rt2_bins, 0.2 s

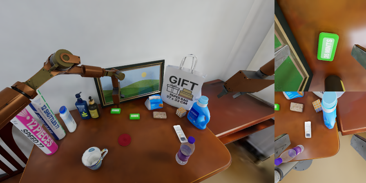R 496 -446 362, 31 16 -94, 13 -98 -13, 84. L 741 155 94, 5 0 -100, -100 -6 -5, 84. Base. Camera 71 2 716, 80 0 -61, 0 -100 0

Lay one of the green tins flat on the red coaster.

0 128 128 128 128 128 128 1 122 130 100 128 134 113 1 128 128 128
